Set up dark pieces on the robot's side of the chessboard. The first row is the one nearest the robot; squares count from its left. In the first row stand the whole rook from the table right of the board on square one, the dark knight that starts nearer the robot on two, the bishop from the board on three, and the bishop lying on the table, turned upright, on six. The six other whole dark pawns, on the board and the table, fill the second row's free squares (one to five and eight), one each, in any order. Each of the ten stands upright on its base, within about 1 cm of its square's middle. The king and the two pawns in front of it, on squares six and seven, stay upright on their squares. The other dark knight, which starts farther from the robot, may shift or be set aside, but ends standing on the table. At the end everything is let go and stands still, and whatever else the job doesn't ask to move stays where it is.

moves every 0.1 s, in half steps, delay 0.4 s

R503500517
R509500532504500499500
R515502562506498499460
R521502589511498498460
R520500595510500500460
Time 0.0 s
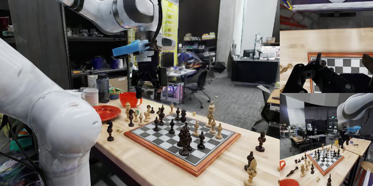C515 R507544386497598478438515577084e426463317

R520502603510500502460
R524506608512500502464
R524506606512500502473
R524512608512502500482
R523516610512502500490
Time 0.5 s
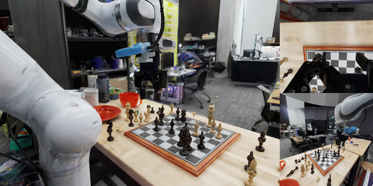C515 R510546398499599484436512576051e431460321

R519514599510502502500
R517520598510500502500
R519526601512500502500
R514522582510502502500
R513530577510502502500
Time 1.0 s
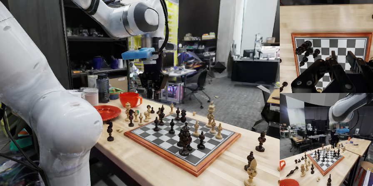C515 R514549414500600491435507576028e440456329

R515536578510502502500
R513546573510502502500
R510550567510502502500
R507538554508502501500
R502534543506502501500
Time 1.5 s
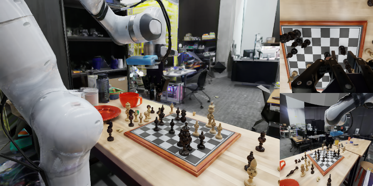C515 R517555425501600496434504575028e447454337

R500528535
R501526531
R499518526
R498516522
R498514520
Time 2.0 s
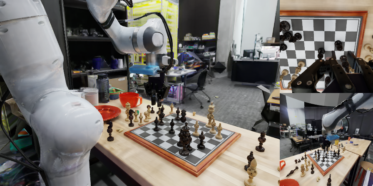C515 R519563431501600498433502575028e453454342

R497516518
R497516518
R497518516
R498520514
R496514511
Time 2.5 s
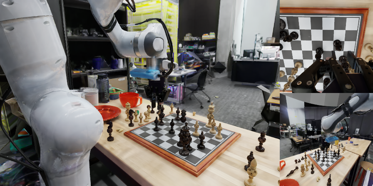C515 R519566433500600499433501575028e455454344

R496510511
R496504509
R496502509
R496502509
R496502509
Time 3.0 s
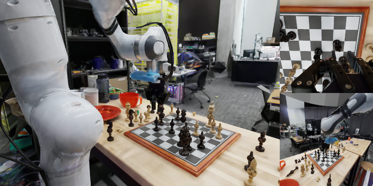C515 R519569434500600499434501575028e456454346

R497502508
R497502506
hold
hold
hold
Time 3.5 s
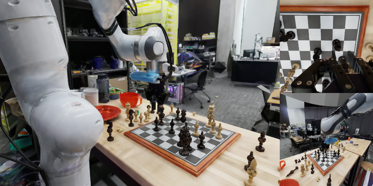C515 R519569434500600499434501575028e456454346

hold
R502502500
R502506498
R504516499
R506522499
R507528497
R505528497
R505524497
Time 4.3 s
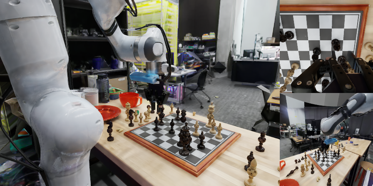C515 R519570435501600500435500576028e457454347

R505522497
R507518497
R507518497
R507516497
R505514497
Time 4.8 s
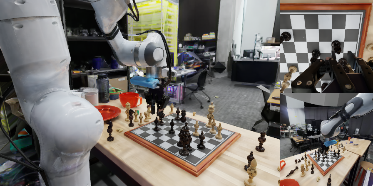C515 R519575435500600500435500576028e459454348

R505510495498500500489
R505506495498500500489
R507502497500500498491
R507500497
R507498495
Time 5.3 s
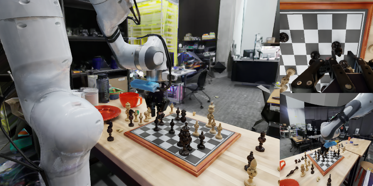C515 R519578435500600500435500576026e460454350

R505498495
R505498495
R505498495
R505498495
R505498495
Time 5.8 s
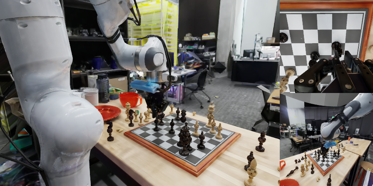C515 R519578435500600501435499576017e460454350

R503498496498498500483
R500498498498498500483
R500498498498500500484
R498498498500500500492
R498498500500500500492
R498498500500500500492
hold
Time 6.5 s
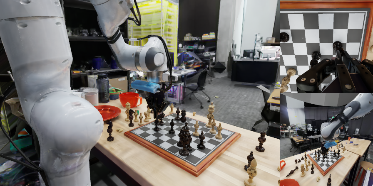C515 R520578435500600500435500576008e460454349

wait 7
R498484500
R500468498
R508454477
R516442458
R525452439
R529468426
R528488424
R522502431
R513504450
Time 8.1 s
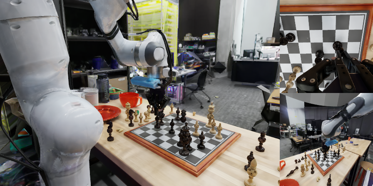C515 R522571429501600500436501577008e456454345

R508512465
R507518475
R507520483
R510522492
R511522498
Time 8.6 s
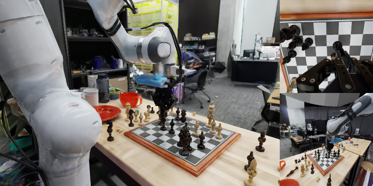C515 R526571418501600499436501577008e452454340

R510524502
R511522504
R511524504
R513526506
R513522506
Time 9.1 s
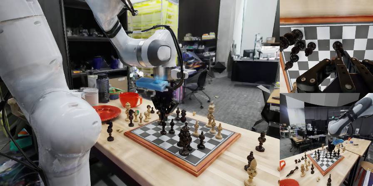C515 R525574416500600499436501577008e452454340

R513516506
R513512506
R513510506
R513508506
R513508506
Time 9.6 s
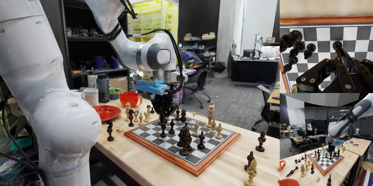C515 R525576416500600499436501577008e453454340

R511508506
R507506505
R503502505
R501500506
R501496506
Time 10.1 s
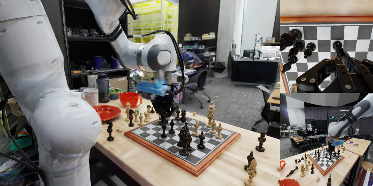C515 R526577416501600500435501576008e454454341

R501496506
R499496506
R499498504
hold
hold
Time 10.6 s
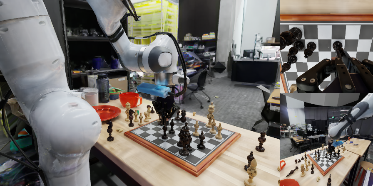C515 R527577416501600500434501576008e455454342

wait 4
R498502500
R498506500
R498506500498500502514
R498506500500500502511
R498504500500500500511
hold
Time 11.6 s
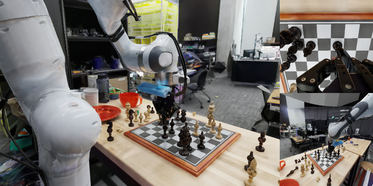C515 R527578417500600500435500576008e455454342

hold
hold
hold
hold
hold
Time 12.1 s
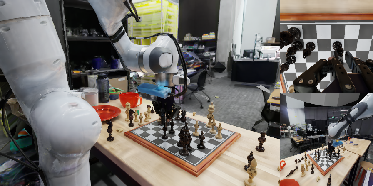C515 R527578417500600500435500576019e455454341

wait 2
R500484500
R502470498
R521444485
R538424468
R560428450498500502509
R572440438498500502509
R579456433496500501508
R556474449
R558484449
R564490448494498499500
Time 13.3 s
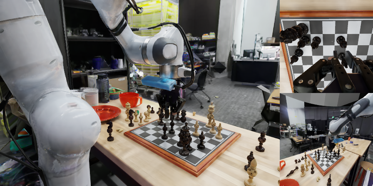C515 R534568413500600502435499576028e453454339

R576492438494498501500
R562496450494498501500
R566498449494498501500
R570498447494498501500
R575498444494498501500
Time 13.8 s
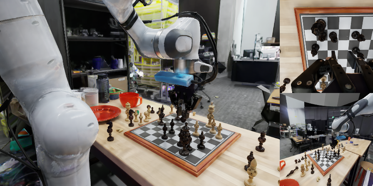C515 R546565403501600503435498576028e455454339

R582500437494498501500
R587500436493498503500
R577502443493498503500
R579502443493498503500
R580504441493498503500
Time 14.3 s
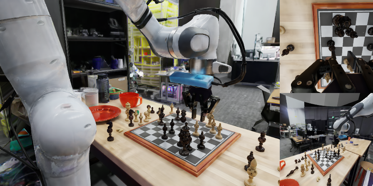C515 R557565396501600503435498576028e460454340

R566504451493498503500
R568508449493500503500
R570510447493500503500
R573514446493500503500
R575518444495498503500
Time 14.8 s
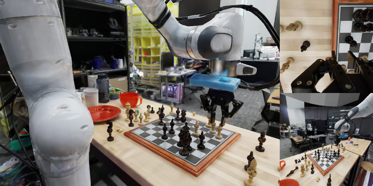C515 R571565385501600503435499576028e468455343

R570524449
R562526458
R545520474
R538520480
R531520485
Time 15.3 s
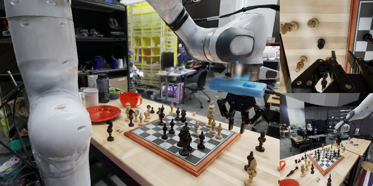C515 R582569376501600501435500576028e476456345

R529520485
R524514488
R522514490
R520514491
R519516493
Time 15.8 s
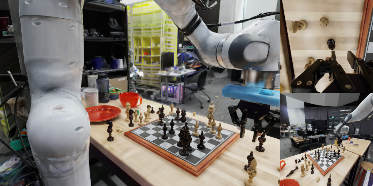C515 R587572373499600500434500575028e481458347

R518514493
R518514493
R516514493
R516510493
R513506494
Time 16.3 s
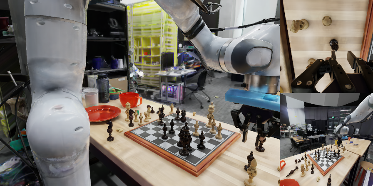C515 R588575372499600500434500575028e484459348

R513502494
R513500494
R513498494
R513498494
R511500496
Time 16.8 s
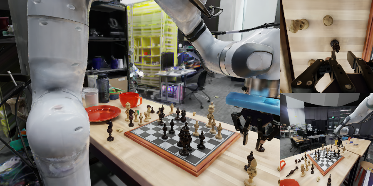C515 R589577372499600500434500575028e485460349

R507500497
hold
hold
hold
hold
hold
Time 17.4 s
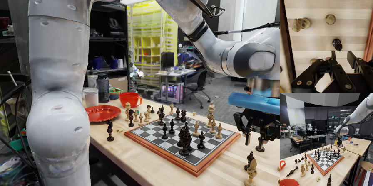C515 R590577371500600500434500575028e486460349

R496504499
R494508499
R494516499
R492522497
R491520496
R491522496
R489522496
R488522498
R488520498
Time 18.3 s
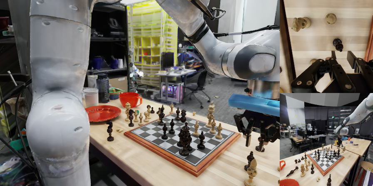C515 R591579371500600500434500575028e487460350

R488518498
R488512498500500500489
R488508498500500500489
R488506498500500500491
R488504498
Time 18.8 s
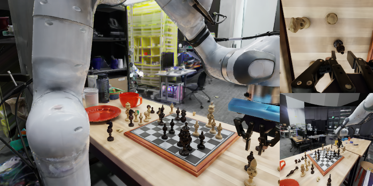C515 R591582371500600500434500576028e488461350

R488504498
R490502498
R492500499
R494496501
R494494501
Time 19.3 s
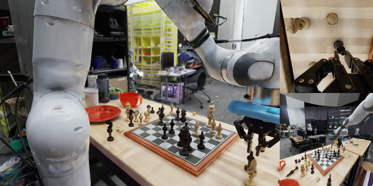C515 R590583371499600500434500576017e488461350

R496494501
R496494501500500498483
R498496502500500498483
R498500502500500500484
R500500500500500500492
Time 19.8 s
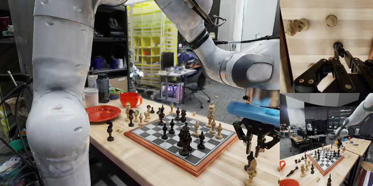C515 R590584371500600500435500576016e488461350

R500502500500500500492
R502502500500500500492
hold
hold
hold
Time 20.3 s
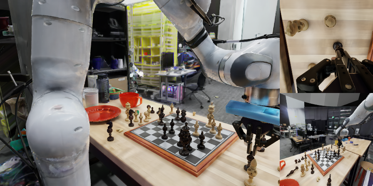C515 R589583371500600500434500576008e486460349

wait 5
R502486498
R500472500
R484446507500504500492
R467422514500506502492
R439422524498510502492
R418432528497514504492
R417454524495512503492
R406472524495512503492
R402484525495514503492
R420490518495512503492
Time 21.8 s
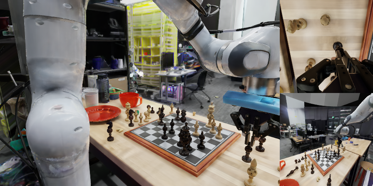C515 R586573375501600502436499577008e481458347

R418492518496512501492
R415492519496512501492
R413494523496514499492
R412494525496514499492
R419498522496512499492
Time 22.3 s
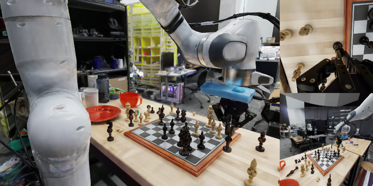C515 R572570381500600502441498581008e470455343

R430500518496510497492
R449500511496508497492
R464508506496508497492
R475516502496506497492
R482520501496506497492
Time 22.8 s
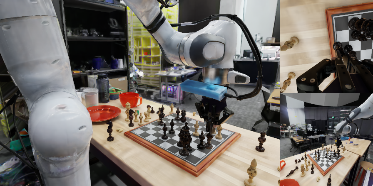C515 R557571386499600502446498584008e462454340

R487520502496504497492
R492518501
R494518501
R496516501
R498518502
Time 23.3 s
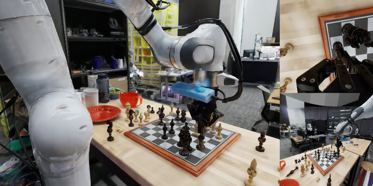C515 R554573387499600502448498585008e459454339

R500518502
R499516504
R499512504
R499508504
R499504504
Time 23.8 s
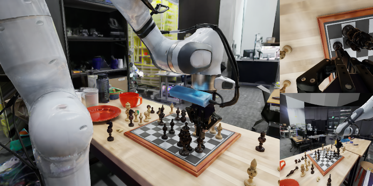C515 R553576387500600502448498585008e459454340

R499504504
R500504502
hold
R502502498
R503500496
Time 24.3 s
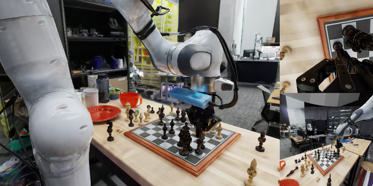C515 R553577387500600501448499585008e460454340

hold
hold
hold
hold
hold
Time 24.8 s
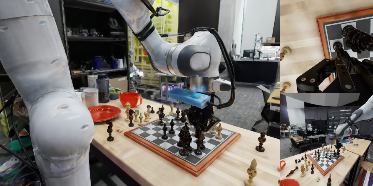C515 R553577387500600500449500586008e460454340

R502502502
R502506500
R502506500500500500514
R502506500500500500511
R500504500500500500511
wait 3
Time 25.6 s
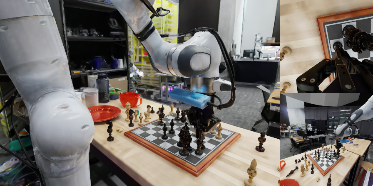C515 R553578387500600500449500586015e461454340

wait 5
R500488500
R500476500
R505458509500494500500
R507442516500488500500
R512444526500482502509
R512454533499478504509
R510470526497482504508
R510484524497484506500
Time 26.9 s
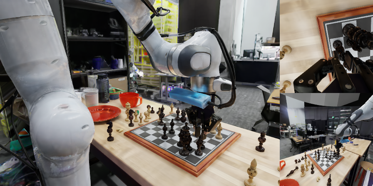C515 R554575389502600500447500585020e460454340

R512494522497484506500
R512498522497484506500
R509498516497488506500
R507498516499488506500
R507500516499488506500
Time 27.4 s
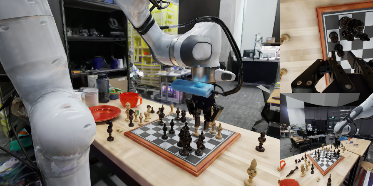C515 R556571393502600501441501581028e461454341

R507500516499488504500
R505504515499490504500
R506506513499492504500
R504502511499492504500
R505500509499494504500
